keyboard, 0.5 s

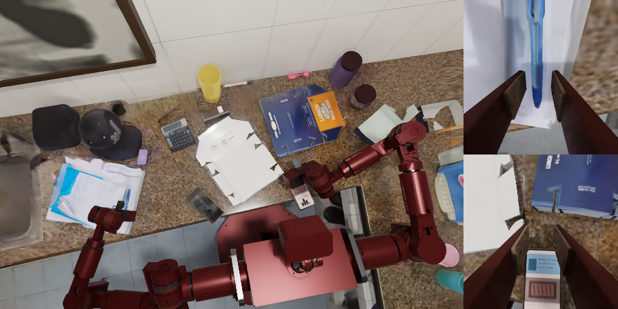R 257 1256 233, -21 86 46, 91 1 41, 26. L -467 1318 34, 0 100 3, 99 0 -12, 26. Camera 1345, 0 98 22, 100 0 0

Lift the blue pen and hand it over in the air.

L> x26
